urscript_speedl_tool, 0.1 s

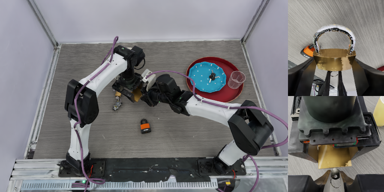R -24 828 467, -72 50 47, 56 2 83, 19. L -63 839 490, -4 100 -1, 49 3 87, 67. Camera 954, -2 87 49, 100 3 0

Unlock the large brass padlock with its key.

speedl(in_tool([0.000, 0.000, 0.000, 0.00, 0.00, 0.00]), a=5) # right
rq_move(217) # right
speedl(in_tool([0.000, 0.000, 0.000, 0.00, 0.00, 0.00]), a=5) # left
rq_move(179) # left
